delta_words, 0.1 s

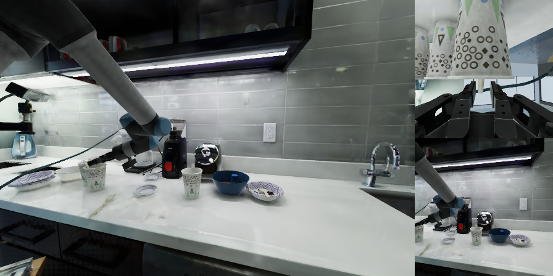R -527 176 656, -94 34 -9, 10 -1 -100, 23. Camera 310, 0 10 100, 100 0 0

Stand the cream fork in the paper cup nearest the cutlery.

R right 44 up 14 near 10 tipaway 4 ccw 5 tipright 4
